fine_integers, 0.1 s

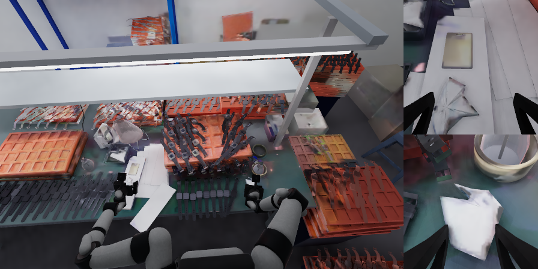R 448 -287 38, 74 -14 -66, -19 -98 0, 49. L 504 443 74, 83 -13 -55, -15 -99 1, 84. Camera -47 31 1179, 63 -3 -78, -6 -100 -1
44815,-28672,3758,27779,-2625,12629,4880,50393,44303,7352,26919,-1921,14549,8450

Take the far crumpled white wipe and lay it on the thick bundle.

43628,-27176,6047,28273,-550,13138,4630,49391,43063,9632,26533,-3227,14325,8654
